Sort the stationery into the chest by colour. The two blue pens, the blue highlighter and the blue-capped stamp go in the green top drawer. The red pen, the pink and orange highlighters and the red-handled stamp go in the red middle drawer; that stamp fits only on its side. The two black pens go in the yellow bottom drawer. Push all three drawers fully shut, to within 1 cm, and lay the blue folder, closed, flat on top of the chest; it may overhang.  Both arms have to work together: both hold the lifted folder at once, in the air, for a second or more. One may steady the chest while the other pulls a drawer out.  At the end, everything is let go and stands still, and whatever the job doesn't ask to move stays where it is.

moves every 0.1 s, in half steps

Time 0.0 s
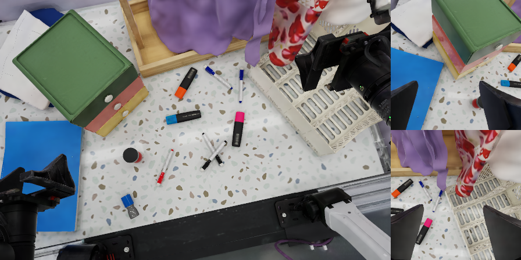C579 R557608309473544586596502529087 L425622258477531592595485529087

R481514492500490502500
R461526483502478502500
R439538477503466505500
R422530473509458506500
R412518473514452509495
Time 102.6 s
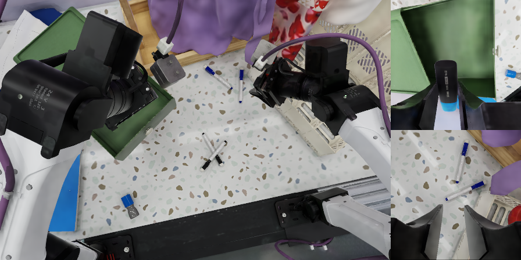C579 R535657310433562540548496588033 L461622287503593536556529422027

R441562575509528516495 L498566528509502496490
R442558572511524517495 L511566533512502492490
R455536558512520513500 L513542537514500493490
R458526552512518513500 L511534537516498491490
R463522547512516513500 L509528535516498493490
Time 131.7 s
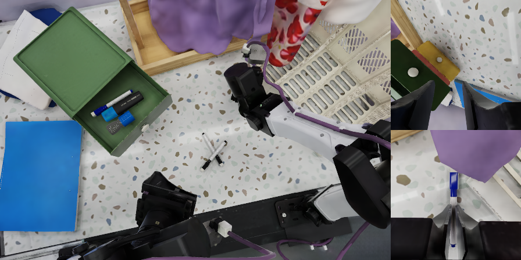C579 R535686322505567574600501492008 L481636249518583553482556419040

hold
hold
hold
hold
R495476495
R491450494500496500493
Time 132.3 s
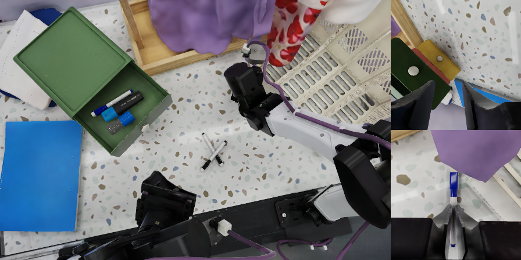C579 R535686322505568573600500493008 L481636249518583554483556419040

R483410484502486498493
R472370476506474499493
R459334471516462503493
R462356488520468504493
R465360482518462502493
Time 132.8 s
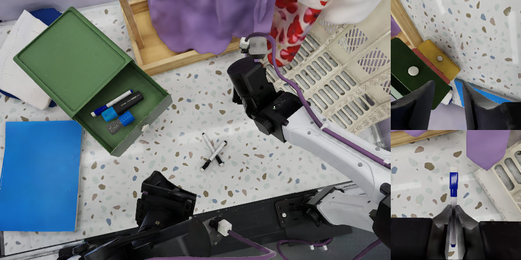C579 R531670316495569572600502506008 L481636249518583554483556419040

R467370475515456497493
R463354464515448495493
R455328460521442498493
R466358476520456502493
R467364473520456500493
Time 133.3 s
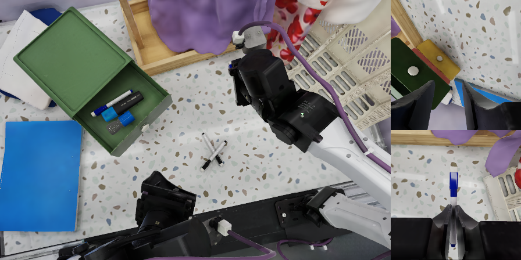C579 R525647309474566570594501534008 L481636249517583554483556419040

R468374467517454497493
R462358457517446495493
R454344458522442501493
R456350458524442503493
R451374459524442501493
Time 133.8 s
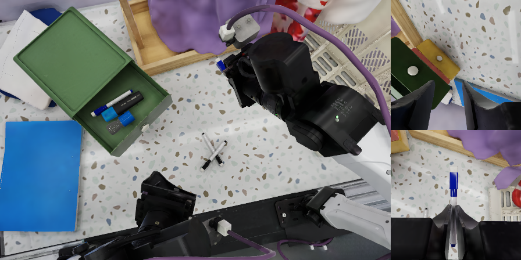C579 R518629303457565563582498558008 L481636249517583553483556419040

R447394460522442501493
R438408466524440501493
R430422473524440501493
R421440479527440500493
R416448480527440500493
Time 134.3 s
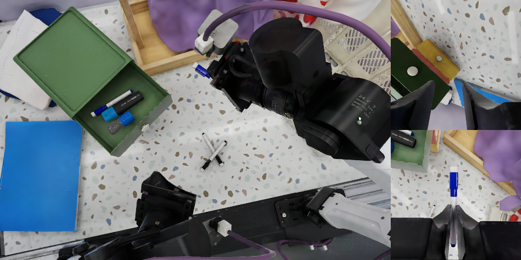C579 R508616296437562547555493583008 L481636248517583553483556419040

R412454481528440502493
R411452485529440506493
R408460489531438509493
R404464490533438509493
R398470491534438511493
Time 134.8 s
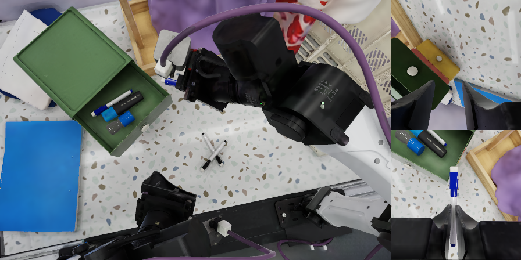C579 R494617293427562527524487596008 L481636248517583553483556419040

R391472493536438514493
R389472495536438516493
R387470501537438518493
R385470500537438520493
R386472498537436520493
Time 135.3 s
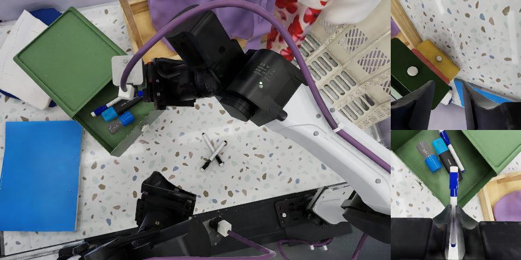C579 R479622291422562507494480598008 L481636248517583553483556419040

R387474494537436520493
R392478489535436520493
R397488484531436517493
R402492481530436514493
R416508482526444512493
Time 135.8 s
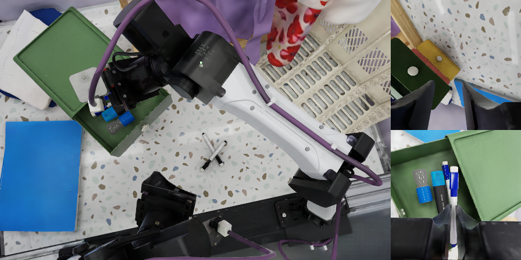C579 R458626293420558485460466585008 L481636248518583553483556419040

R435526480522452511493
R464520478517466508493
R477514483514478511493
R482506488513486515493
R482512490513488515493
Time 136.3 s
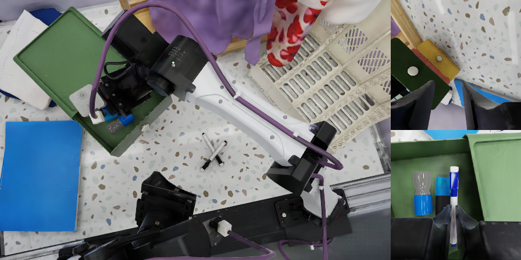C579 R454640291426563474446469578008 L481636248518583553483556419040

R481486494514490519493
R476452497519492526493
R480458496517494524493
R483464494516494522493
R485470495514494519493
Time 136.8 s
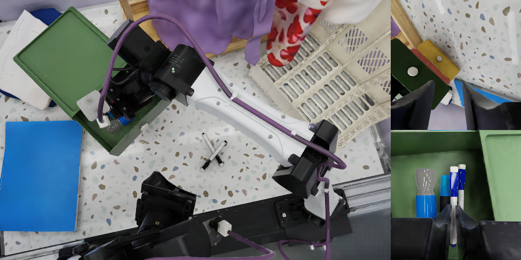C579 R454643291425561475446466577008 L481636248518583553483556419040

R485474495513494517493
R485482495511494515493
R489488494510494512493
R490488492510494510493
R494488491509496508493
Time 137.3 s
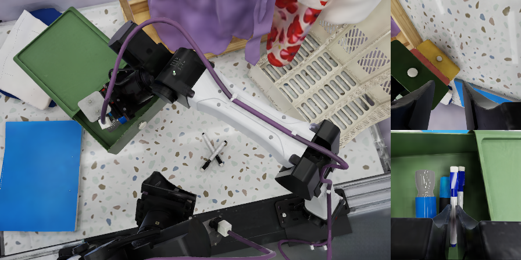C579 R452643291422558476447462576008 L481636248518583553483556419040

R496488491507496506493
R496488489507496506493
R496488489507496506493
R496488489507496506493
R496488489505496505493
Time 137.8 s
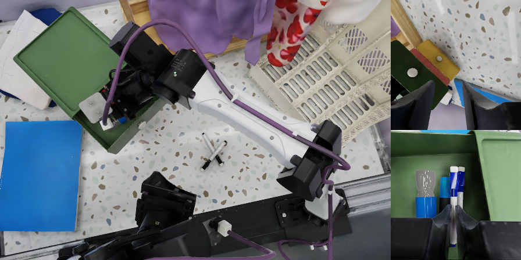C579 R452643291422558476447460575008 L481636248518583553483556419040

R496488491503496503493
R497488493
R498488498
R501490504
R501490504
R501490504
R501490504
R501490504
R501490504
R501490504
R501490504
R501490504
R501490504
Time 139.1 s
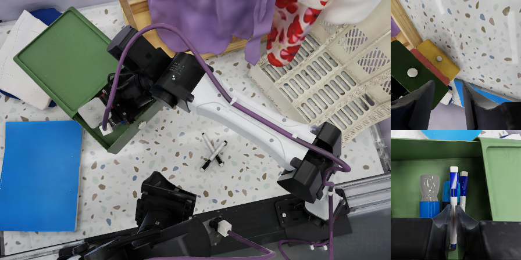C579 R451643289422558475446459574008 L481636248518583553483556419040

R501490504
R499490504
R497490503
R497490503
R497492503
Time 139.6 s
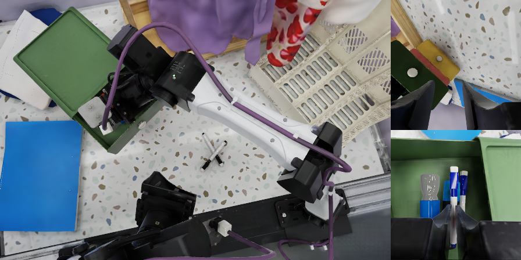C579 R452642289422558475446460574008 L481636248518583553483556419040

R498494502
R496494499
R496496501
R496496499
R496496499
R496496499502500502514
R496496499502500502514
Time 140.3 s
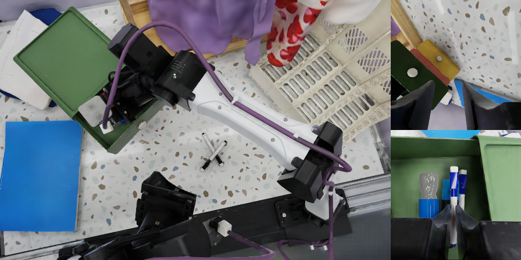C579 R452642290422558475446459574008 L481636248518583553483556419040

R496496499502500502512
hold
R498504498
R500508498
R500508498
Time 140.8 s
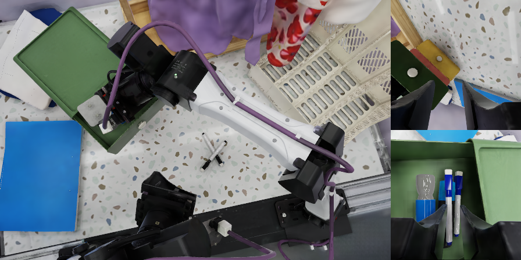C579 R451640290421556476447457573021 L481636248518583553483556419040

R502484498
R503456497
R511430494
R522424492499500494500
R527472489495500485500
R550508486493498474500 L497504524505506507505
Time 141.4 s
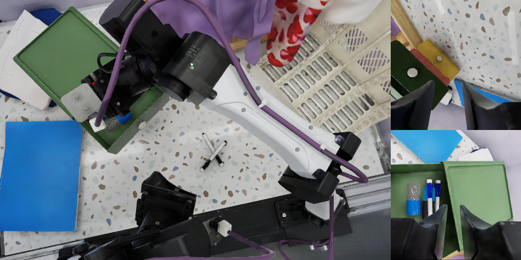C579 R452618290416551479451448570021 L481636249518583553482556419041

R566538485494498468500 L496508546509512514505
R585548485498498463500 L493512570515518524507
R597532488501498465500 L492518586519522528500
R607510486507498469500 L489522592520524533505
R614496485510498473500 L488522596522526533500
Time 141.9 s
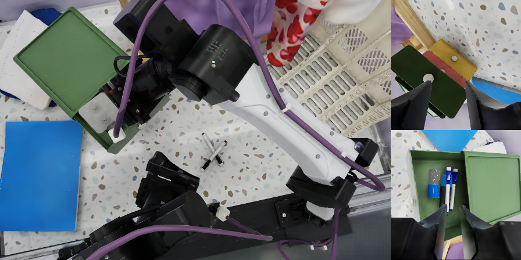C579 R465616286423560478443453567021 L481638260514581557466558426049

R614502485510498471500 L488518594524526534505
R610512484509498469500 L487516591524524532500
R607524486507498467500 L478512585521520527500
R608536484505498464500 L466510583516516522500
R612552485504500460500 L451508578511510515500
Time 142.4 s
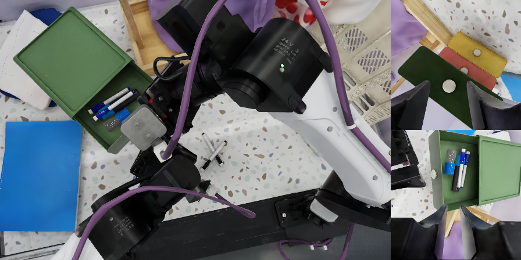C579 R481610283428567482439451562021 L478639274509577563449558436053

R612556483506500460500 L444508570508508510500
R606570484506500460500 L446512560503506505500
R601582487504502462500 L448512554502506502500
R588596492504502462500 L446508554
R574606497502504464500 L445510556
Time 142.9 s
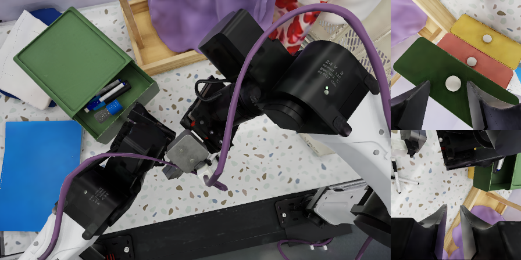C579 R501618277441579485431460560021 L466639287507576565446558438053

R557610502503504468500 L443512555
R543612507502506470500 L445512556
R535612509503506474500 L455512550
R530610511503508476500 L462510543500506500500
R527610508503508476500 L474502537502506498500
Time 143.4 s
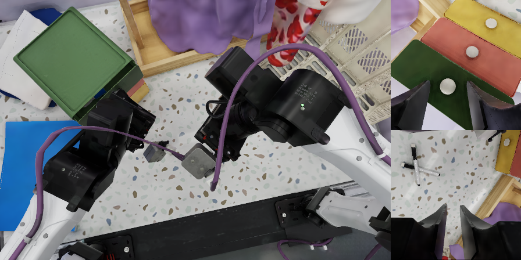C579 R508634276451586486427469561021 L456641294505577564446556437053

R527608506503508476500 L478496534505506497500
R526608503503508476504 L488490526505504495500
R529610500501508476500 L493488521505502495500
R531608500501508476500 L499488516505500495500
R531604500501510478500 L499490514505500495500
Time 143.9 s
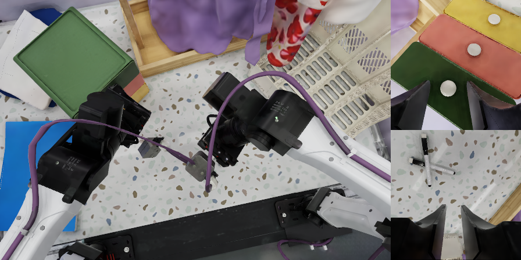C579 R513653275461591488426477563024 L454642297507577563444555438053

R524580501502508480500 L498492512505500495500
R523572499502508482500 L498492512505500495500
R521564498501508484500 L496494509
R526570495500508482500 L496496507
R528566496498506481500 L497498503
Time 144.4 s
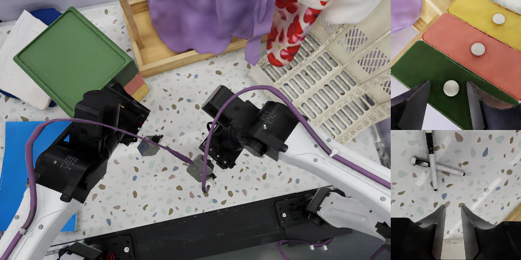C579 R515662275465593490426479564024 L454641298509576564445557439053

R526558495498506481500 L498498502
R524552495497506483500
R526552493496506481500
R526554491496506481500
R526552491494506480500
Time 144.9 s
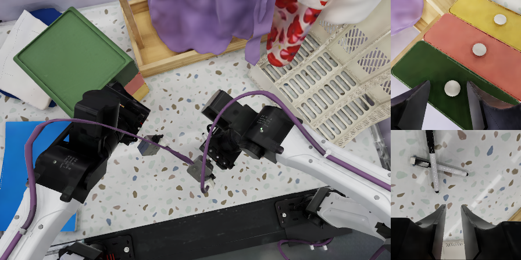C579 R516667275466594492427479564024 L454641299509576565445558440053

R528556492494506480500
R528552492494504480500
R526550491494504480500
R526546491494504480500
R524542491492504482500
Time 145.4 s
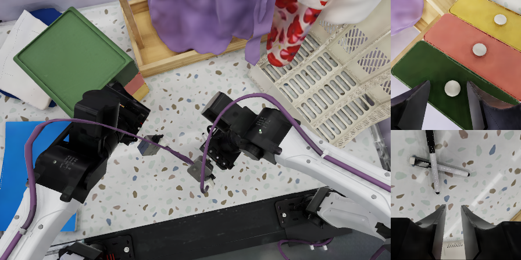C579 R516668275466594493427478565024 L454641299510576565445558440053

R527544489492504482500
R527542487492504480500
R527544487492504480500
R525538489492502482500
R520528492493502486500
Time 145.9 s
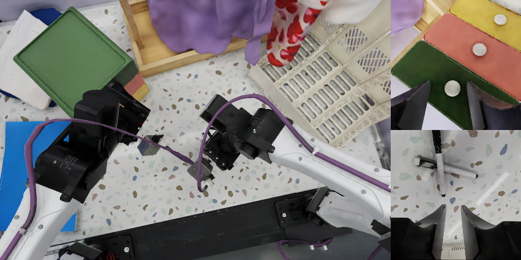C579 R518673274471595492427484566024 L454641299510576565445558440053

R513512495495502493500
R509502496
R507500495
R505498497
R502498498
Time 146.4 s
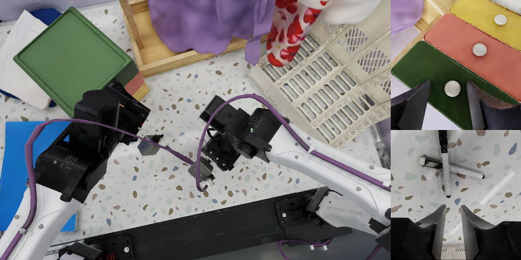C579 R520674274474596490427487567024 L454641299510576565445558440053

hold
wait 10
L514498483
L529496467
L544514466498496498500
L557536471499494496500
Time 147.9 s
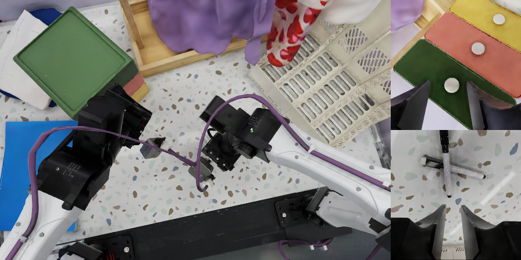C579 R520674274474596490427487567024 L456640296507574566446559440053

L558566488496492491500
L553580503498488489500
L548586516498488489500
L547592520500490490500
R494512491497498495500 L537590516500496490500
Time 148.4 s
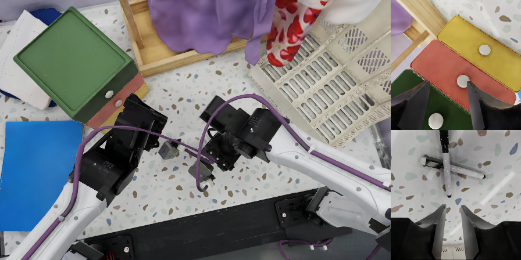C579 R520674274474596490427487567024 L461655296504576565452559435053

R488528481494496491500 L530588512502500492500
R485542476491494486500 L515584505501506494495
R483554474487492483500 L506582501502512498495
R485550483489494483500 L498576498502516500493
R486534491492496488500 L498566500502518502500
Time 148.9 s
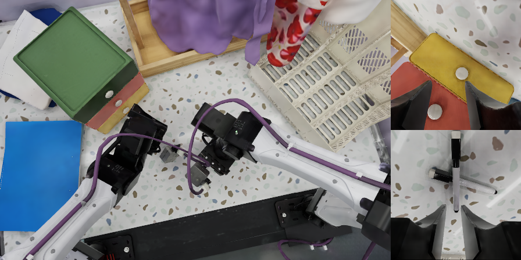C579 R520681270482597484424497565024 L458671294503575566451558435047

R482516496497498495500 L507544506500518500500
R482506500 L512532513500518498500
R481502502 L511528515498518498500
R483502503 L506532511496516499500
R481504502 L506532509494516499500
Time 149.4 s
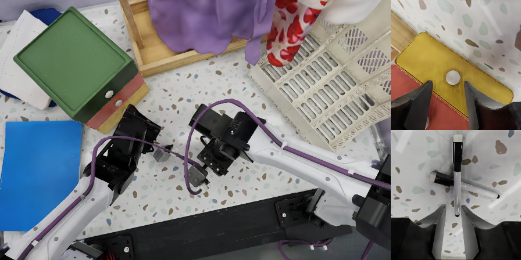C579 R519682269484597483424498565024 L454675296503574567449559437046

R485508501 L510526508494514499500
R492508500498498498500 L512522511495514497500
R496508501 L512522511495514497500
R497504503 L517522508493514496500
R498506502 L520520504493512496500
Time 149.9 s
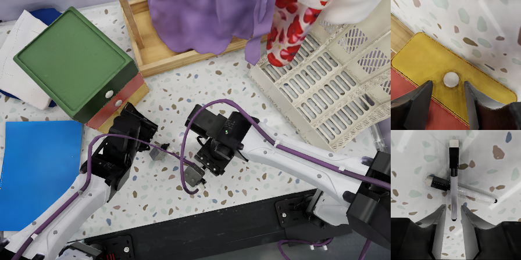C579 R518683269485597482423500564024 L452676297505574567447559439046

R498508502498500498500 L518518502495510497500
R498508502 L518516502495508497500
R498508502 L518516504495508497500
R500504502 L518516504495508497500
L516514503497508497500
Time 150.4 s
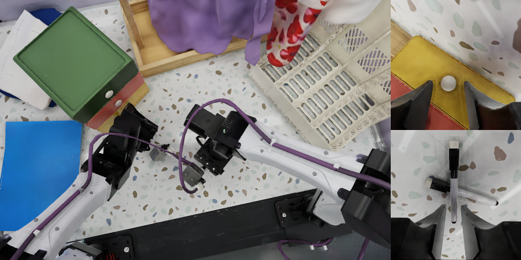C579 R518684269486597481423501564024 L452678297506576565446557438046

L516504503498506498500
L513496505
R500502502500500500476 L509494504
R500502502500500500476 L507494504
R500502502500500500485 L507494504
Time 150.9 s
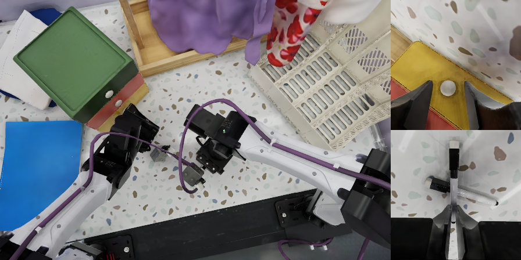C579 R518684269486597481424501564008 L454679297508576565446557439046

R500502502500500500493 L505494503
R500502502500500500493 L503496503
R500502502500500500493
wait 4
L494500501
L489502502
L485502501
L485502501
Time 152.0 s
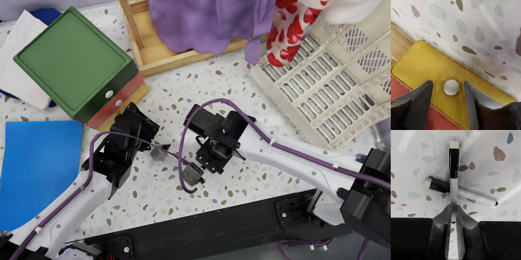C579 R517684269486597481424501564008 L454678298508576565445558440046

R500492500 L485502501
R500482500 L488504499
R499458506503496503493 L492502498500500500460
R498436512507490508493 L492502498500498500460
R499436524513482515493 L490502498500498500468
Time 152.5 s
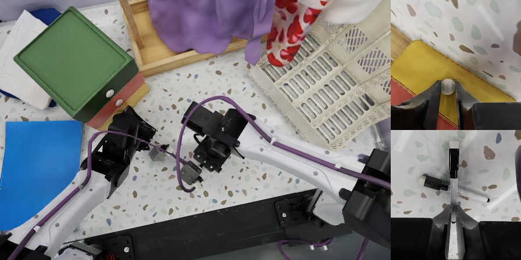C579 R515681271484597483422498563008 L453678298508576564445557439021

R499440533520472523493 L492498500502498498480
R496432540520470531493 L499498496502498498480
R485426540519470535493 L504498491502498498480
R479414532509476535493 L514498481
R470402524501480533493 L524500472
